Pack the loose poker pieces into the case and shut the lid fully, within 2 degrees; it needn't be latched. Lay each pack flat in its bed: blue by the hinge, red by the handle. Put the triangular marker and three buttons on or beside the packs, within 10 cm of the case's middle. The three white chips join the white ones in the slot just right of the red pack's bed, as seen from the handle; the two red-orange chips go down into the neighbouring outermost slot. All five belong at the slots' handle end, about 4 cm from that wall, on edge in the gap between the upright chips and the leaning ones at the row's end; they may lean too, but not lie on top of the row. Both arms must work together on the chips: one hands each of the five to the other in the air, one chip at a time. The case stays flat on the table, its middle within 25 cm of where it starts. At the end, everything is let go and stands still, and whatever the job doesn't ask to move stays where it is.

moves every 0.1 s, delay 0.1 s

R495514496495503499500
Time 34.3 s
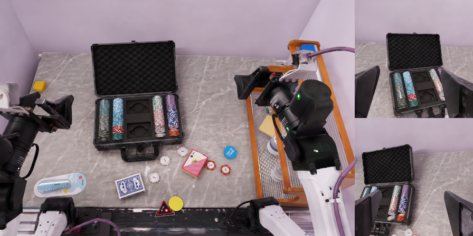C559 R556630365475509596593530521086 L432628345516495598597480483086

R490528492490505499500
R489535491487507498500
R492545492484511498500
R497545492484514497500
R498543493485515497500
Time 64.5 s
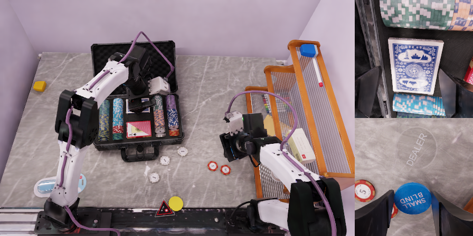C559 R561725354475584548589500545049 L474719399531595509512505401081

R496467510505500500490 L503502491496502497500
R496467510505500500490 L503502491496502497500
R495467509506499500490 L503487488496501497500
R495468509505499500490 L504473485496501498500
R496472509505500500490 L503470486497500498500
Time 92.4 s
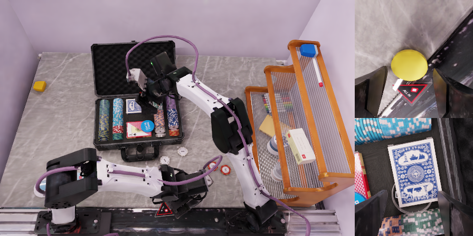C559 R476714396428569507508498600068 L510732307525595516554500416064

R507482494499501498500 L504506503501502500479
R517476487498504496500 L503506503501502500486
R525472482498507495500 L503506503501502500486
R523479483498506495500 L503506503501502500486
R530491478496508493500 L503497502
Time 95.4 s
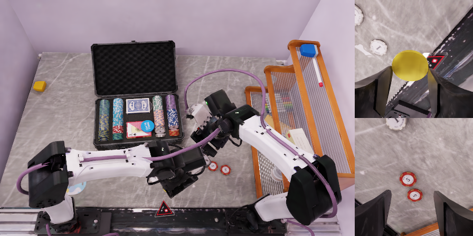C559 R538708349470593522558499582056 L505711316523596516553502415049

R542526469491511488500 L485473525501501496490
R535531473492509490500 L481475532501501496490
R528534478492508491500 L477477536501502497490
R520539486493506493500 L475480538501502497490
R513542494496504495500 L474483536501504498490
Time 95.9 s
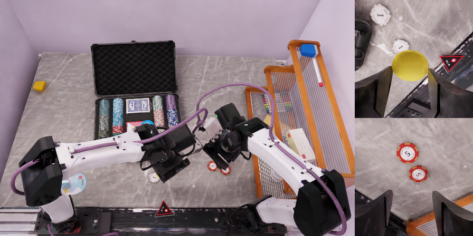C559 R549714340479596519565499576054 L500708326524596517555501416049

R507545499498503496500 L474484535501504498490
R505536500498503497500 L473484535501505498490
R504524501498503497500 L473484534501505497490
R504514502498502497500 L474484535501505497490
R505511500498502497500 L475484535502505497490
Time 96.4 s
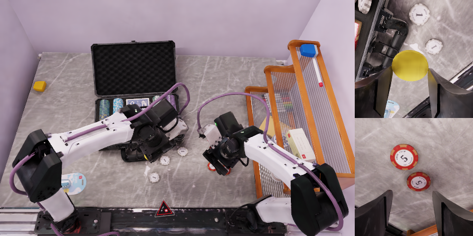C559 R551724339481597518567499575054 L488708343523596516555501416049

R506512497496502497500 L477484536502505497490
R506512496496502496500 L478485537501505498490
R506511495496502496500 L478488538501505498490
R505508495497501497500 L477491537500505499490
R504504496 L477492534499505499490
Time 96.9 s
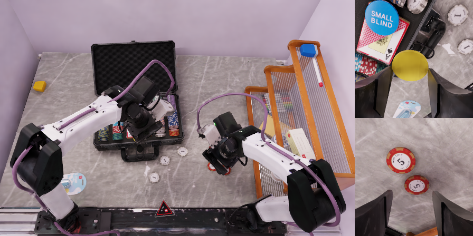C559 R552726339484597517567498574054 L478706359524595518554502416049

R501501498 L486491523499504499490
L489494520500504498490
L491497515499504498490
L490499517499503498490
L491497516
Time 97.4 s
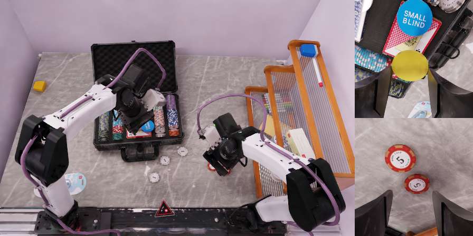C559 R552727338485597516568498574054 L471707368524596517552502415049

L496499511
L501499506501502498490
L503501504501502497490
L503503504501501497490
L502506502
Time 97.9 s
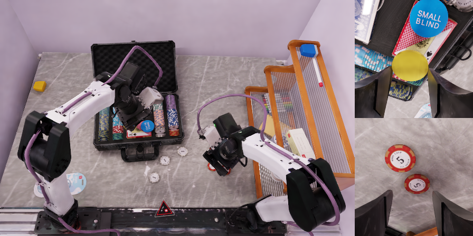C559 R552727338485597516568498574054 L469709371524596517551502414049

L501508501
L501508501
L501506501
L501502501
hold
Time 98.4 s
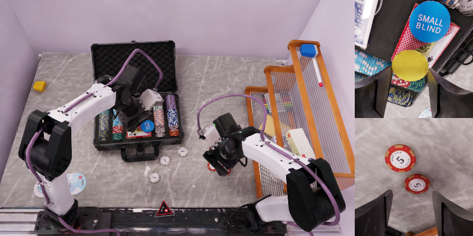C559 R552727338485597516568498574054 L469712372524596517551502414049

hold
hold
hold
hold
hold
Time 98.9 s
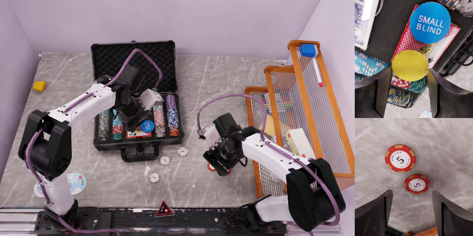C559 R552727338485597516568498574054 L469713372525595517551502414049

hold
hold
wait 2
L498506499
L497513498
L497519498
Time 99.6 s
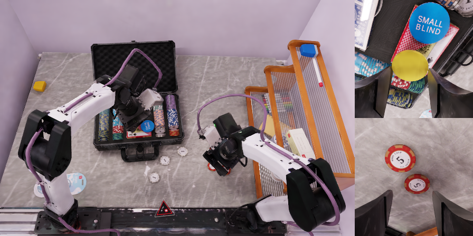C559 R552727338485597516568498574054 L469713372526595516551501414049

L498520499
L500513503502500499514
L502507505502500499512
L501506504502500499511
L501504503
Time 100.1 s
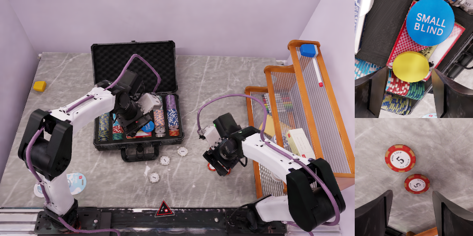C559 R552727338485597516568498574054 L468718371526595516551501414060

L502489499501502500500
L502473495500503500500
L505465487500507501500
L509459481501511500500
L514465469502517500500
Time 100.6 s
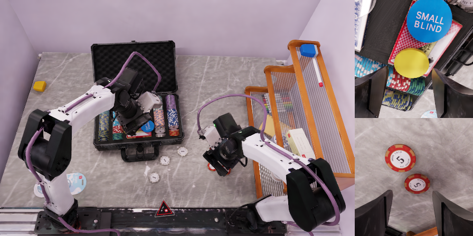C559 R552727338485597516568498574054 L468714370526596515549500413061

L518471459501522500500
L520478454502526500500
L518488449500527501500
L516495447499527503506
L516495448500528503506
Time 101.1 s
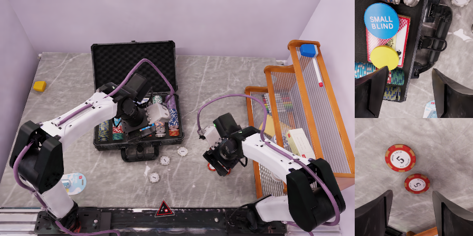C559 R552727338485597516568498574054 L476708357529595509524502403061

L516494449500528502506
L515494449501528501500
L515494449500527501500
L515495450500527501500
L515495450500527502500
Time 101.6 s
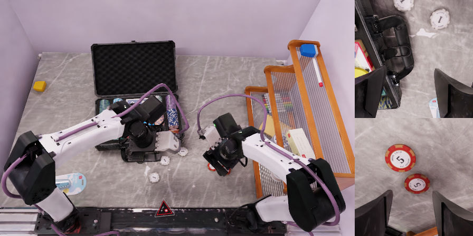C559 R552727338485597516568498574054 L484708340528596500489503401067

L513496450500527502500
L512495450500527502505
L511495450500526502505
L511495451500526502506
L511496450500526502500
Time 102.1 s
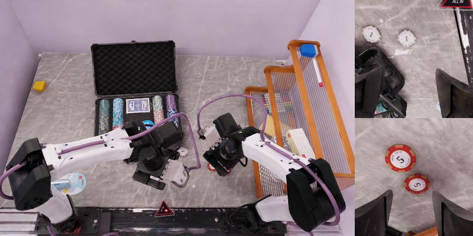C559 R552727338485597516568498574054 L491708324525596492459503409071

L511496451500527502500
L511496452500527502500
L511499456500525502500
L512502459500523502500
L511514469500518502500
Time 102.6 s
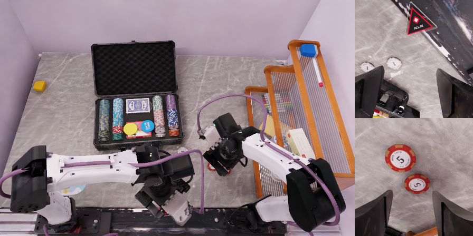C559 R552727338485597516568498574054 L497709304519597484429503430073

L509522478500513501500
L507521487500508500500
L503523493500504500500
L502521495500503500500
L502520496
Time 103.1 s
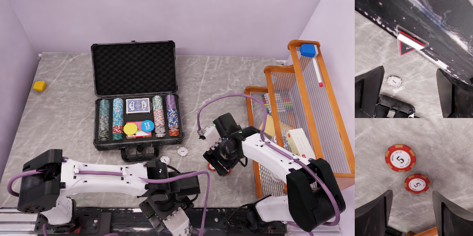C559 R552727338485597516568498574054 L500716298515597482420502440073

L501518496
L501515496
L501513496
L501511496
L500512496
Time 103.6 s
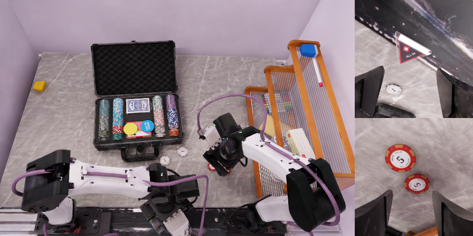C559 R552727338485597516568498574054 L500721298516597482420502440073

L499512495
L498510495
L498506495
L498503495
L498503495
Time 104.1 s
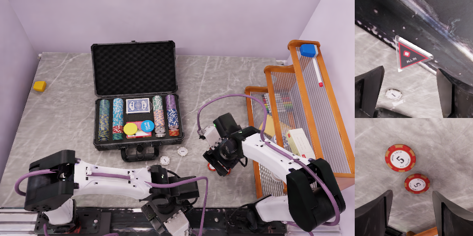C559 R552727338485597516568498574054 L501724298516597482420503440073

L497503495
L496503495
L496502496
L497502497
L498501499
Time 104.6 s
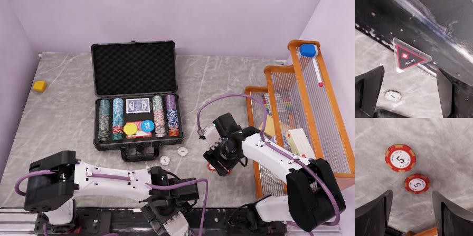C559 R552727338485597516568498574054 L500725297516597482419502441073

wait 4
L498510497
L496521495
L498523496
L503519499
L510510502500499496500
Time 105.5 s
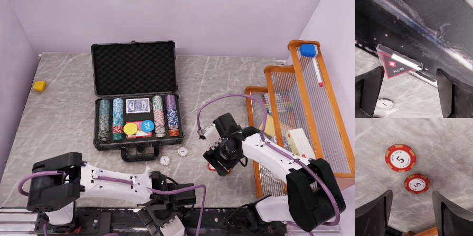C559 R552727338485597516568498574054 L497730295512598481418499442073

L511512503500499496500
L511512503500499496500
L510512502500499496500
L510512502500499496469
L510512502500499496469
L508511501499499498477
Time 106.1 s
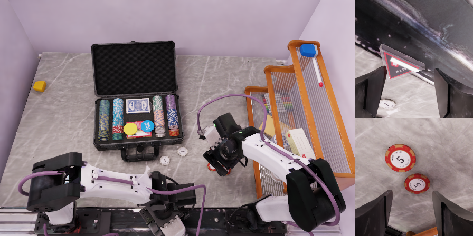C559 R552727338485597516568498574054 L499730296514597482418502442057

L501510500
L501495501
L500479500
L500465500
L502465501
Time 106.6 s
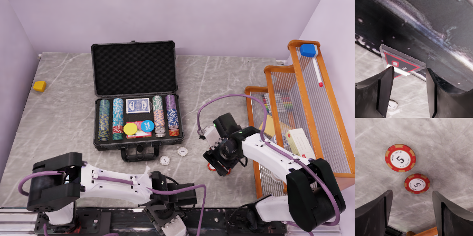C559 R552727338485597516568498574054 L499729296514597482418501442044

L503456505500498497500
L500450508500497497500
L499449510500497497500
L498448519500494497500
L493451526500492497500
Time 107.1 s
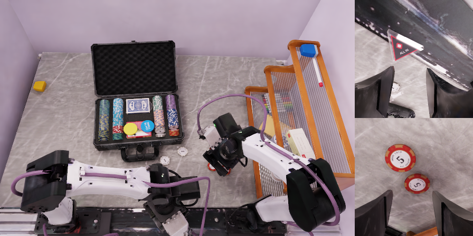C559 R552727338485597516568498574054 L499717297514597482419500441044

L492461523500493498500
L489467529500491498500
L488471533500490498500
L489474534501490497500
L490477540501489496500
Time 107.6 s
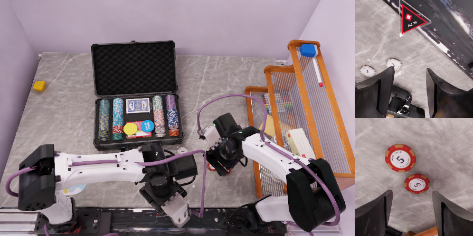C559 R552727338485597516568498574054 L495709307514597483427498432044

L490481540502489496500
L489482545502488496500
L493484534502491496500
L494485535502492496500
L493488537502491497500
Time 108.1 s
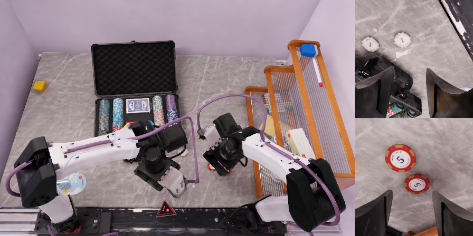C559 R552727338485597516568498574054 L491706322517597486438499421044

L490489545502488497500
L492491537501490498500
L493492536501491498500
L493492537501491498500
L491491546501488498500
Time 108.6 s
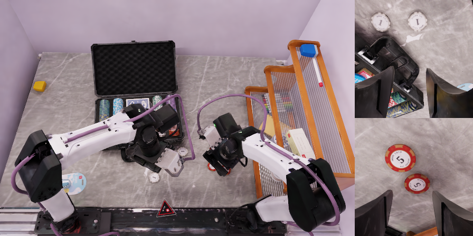C559 R552727338485597516568498574054 L487705334520597488449500414044

L492492537501490499500
L492492536501491499500
L491492536501491499500
L488491545502488499500
L489492538502489498500
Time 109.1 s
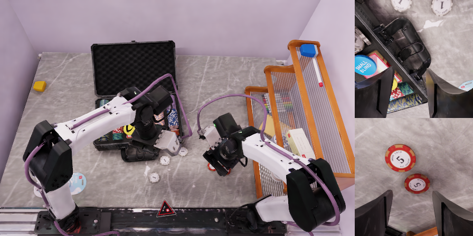C559 R552727338485597516568498574054 L484705348521597491461500408044

L489492537502490499500
L489492537502490499500
L488491547502487499500
L488492538502489499500
L487493536501489499500
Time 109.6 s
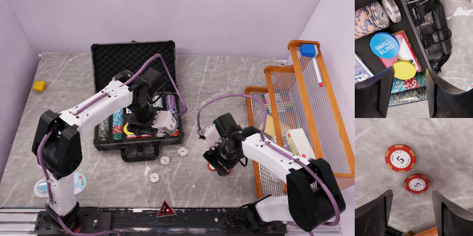C559 R552727338485597516568498574054 L480705364523597495474501403044

L487492535501488500500
L486491544501486499500
L487492536501488499500
L485493534500486500500
L485492533500486500500
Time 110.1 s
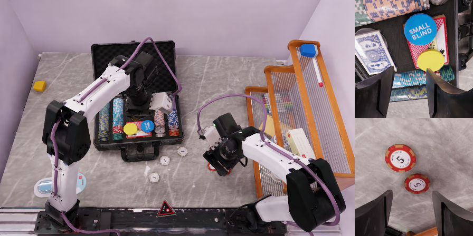C559 R552727338485597516568498574054 L476706378524597498486502401044

L485491541500484500500
L485493533500486500500
R503506501 L484498528499487501500
R504510502 L485500521499488501500
R506514503 L488499523500489500500
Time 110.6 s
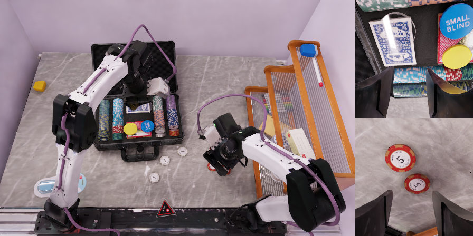C559 R552727339485597516568498573054 L472706390524597501499501400044

R506515502 L488499521501490500500
R506516498 L489501515501492500500
R504514496 L491503508501493500500
R504513496 L494503506501495500500
R503512497 L494505505501495500500
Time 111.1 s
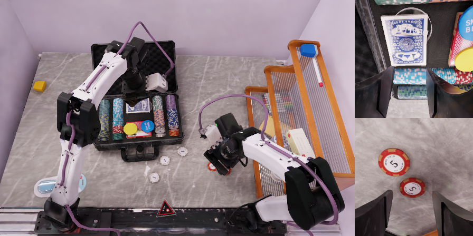C559 R553728340484597518569497572054 L470709395524597501505500400044

R504513496 L495505507502495500500
R504513495 L495506507502495500500
R504512495 L495505508503495500500
R504512495 L495503509503496500500
R504511495 L495500508503496500500
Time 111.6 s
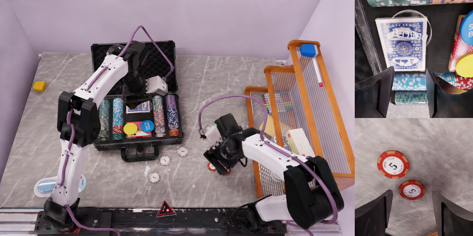C559 R553729340484597519569497573054 L470713394523597500506498400044

R504511495 L495496508503496500500
R504510495497499499500 L494496507503496500500
R504509495 L494496507503496500500
R502505497 L494496506502496500500
L494494506503496500500
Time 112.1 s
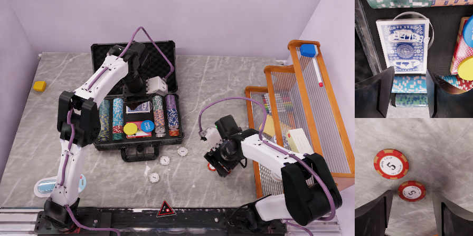C559 R554732339485598516568498573054 L470714395523597501506499400044

L495494505502497500500
L497494504
L499494502
L500494501
L500495501
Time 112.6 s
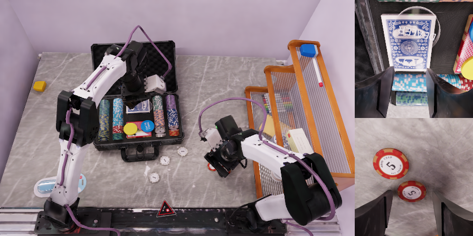C559 R554732339485598516568498573054 L469714396523597502509500400044

L501495501
L501495501
L501495501
L501495501
L501495501
L501496500
L500497499
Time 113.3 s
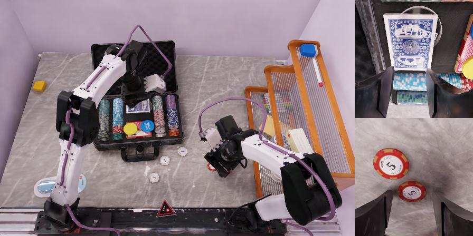C559 R554732339485598516568498573054 L469713397523597503510501400044

L500498498
L500498498
L500499498
hold
hold
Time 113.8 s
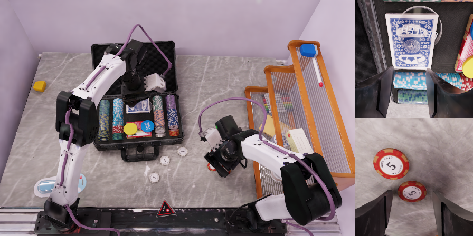C559 R554732339485598516568498573054 L469712397524597504510501400044

L500502498
L500502499
L500502499
R499502500 L502490491500503500500
R500505500 L505478484500505500500
R500505500500500500479 L509478470500509500500
R500505500500500500479 L513484459500513500500
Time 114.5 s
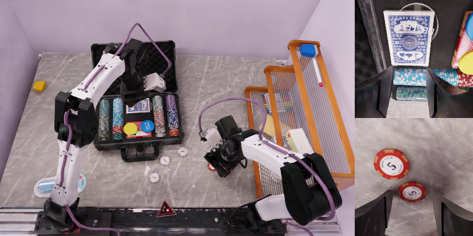C559 R554732339485597516568499573051 L469709395524597504509502400044

R500505500500500499485 L515494455499514501500
R502502498499500499488 L518502458500515500508
R502502498499500499488 L519507464501515499508
R502502498499500499488 L518509464501515499506
R502502498 L519507464502516499500
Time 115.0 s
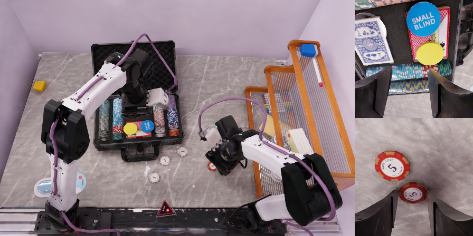C559 R554732340484597517568499573039 L473704378523597498495500400050

R502502498 L520505463502516498500
R502502498 L520505462502516498500
R502494498 L519506462502516498508
R502485498 L520507461501516498508
R502477498 L519508461501515499506
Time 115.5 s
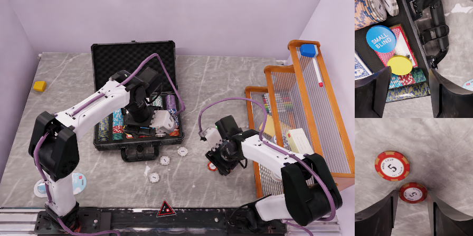C559 R554732339484597517568499573039 L479704359522597495475500403055

R502469499 L520508461500515499505
R500463504 L519509460500515499500
R500462505 L518509460500515499500
R501471502 L518509459500515499500
R502481500 L518508458500515499500
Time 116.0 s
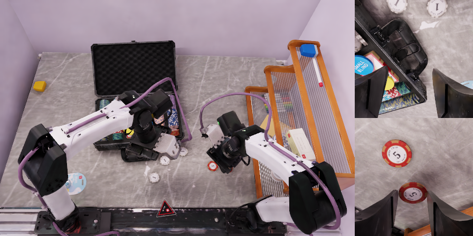C559 R554724339484597517568499573039 L485705342521597491457501410062

R502488500 L518508459500514499500
R501489502 L518508458499513500508
R500489504 L517509458499513500508
R499489505 L517509458499512500506
R499490505 L516510456499511501500
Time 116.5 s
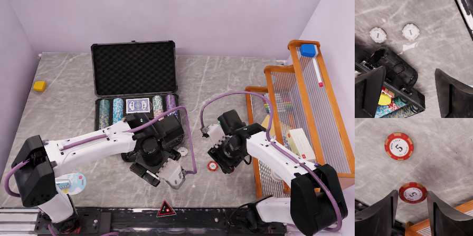C559 R554722338484598515568500573039 L491704325520597488439503421069

R500493504 L516508457499511501500
R501497501 L516509457499510501500
L515513458499510501508
L515517458499510501508
L512517467499508501506
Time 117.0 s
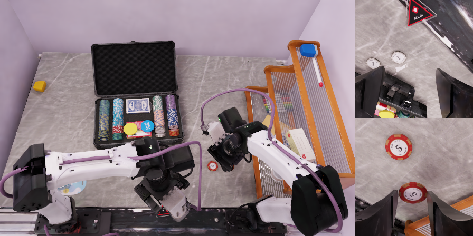C559 R554720339484597516568499573039 L496705307517597484425502434074

L511527476500505501500
L509534485500502501500
L507537490500501501500
L508536495
L509534497
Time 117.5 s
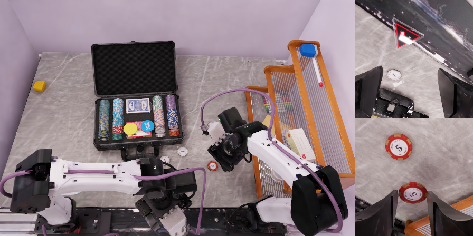C559 R554720339484597516568499573039 L498711298517597482420503440077

L507534499
L506532499
L504529499
L504527499
L503526499499499503500
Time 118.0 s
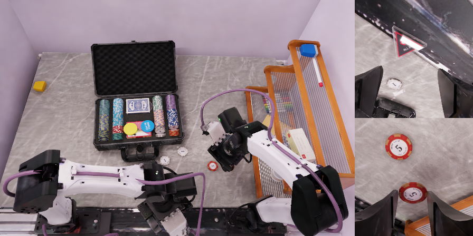C559 R554720339484597516568499573039 L499717298518597482420504440077

L502526499499499504500
L502526499499499504500
L501524499499499504500
L500521498499499503500
L500518498499499503500
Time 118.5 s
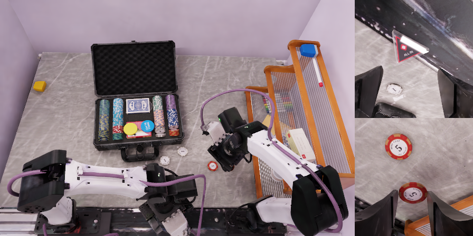C559 R554720339484597516568499573039 L500720298518597482420504440077

L499517498499499503500
L499516498499499504500
L499516498499499504500
L498514498499500504500
L498509499
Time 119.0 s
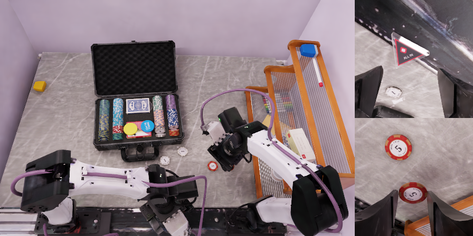C559 R554720339484597516568499573039 L500722298517597482420503440077

L500503499
hold
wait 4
L503505498
L505509496500499499500
L506513495
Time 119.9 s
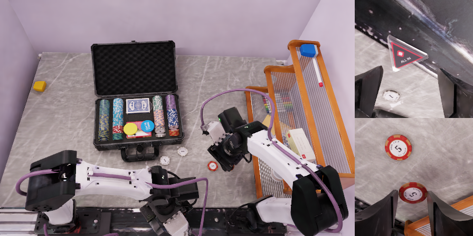C559 R554720339484597516568499573039 L500726297515597482420501440077

L505513496
L504510497
L502509500
L501509500
L499509501
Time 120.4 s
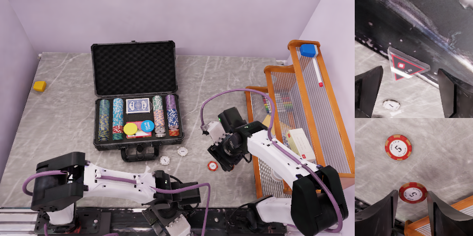C559 R554720339484597516568499573039 L502729296516597481420501440077

L497509502
L497507502
L497505502501499500495
L498503502501500500495
L498502502501500500466
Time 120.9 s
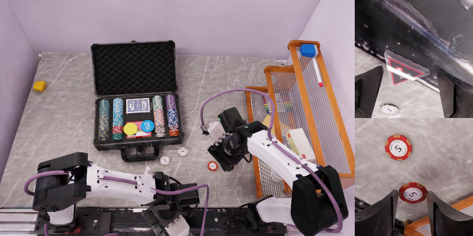C559 R554720339484597516568499573039 L501732296516597481420501440076

L498502503500499500470
L498502502500500501478
L498502502500500501486
L498502502500500501486
L498502502500500501486
L498502501
L498502501
L498502501
L498502501
L498502501
L498502501
L498502501
L498479501
L497456502
L496439506500498500490
